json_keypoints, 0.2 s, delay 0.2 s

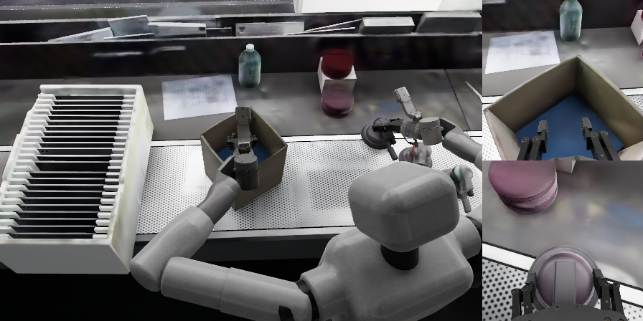R 551 -428 96, 71 2 -70, 2 -100 0, 68. L 551 130 289, 80 -26 -53, -30 -95 1, 40. Camera -171 402 1333, 51 -19 -84, -35 -94 0
{"right": {"points": [466.3, -430.1, 180.3, 550.4, -384.2, 95.7, 552.5, -472.3, 95.9]}, "left": {"points": [454.6, 161.5, 353.3, 541.9, 101.3, 289.5, 560.2, 158.6, 288.8]}}

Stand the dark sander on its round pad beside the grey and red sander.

{"right": {"points": [465.5, -430.0, 159.7, 549.9, -404.4, 74.9, 550.9, -451.9, 74.9]}, "left": {"points": [454.9, 161.8, 353.5, 542.0, 101.7, 289.5, 560.2, 158.6, 288.7]}}
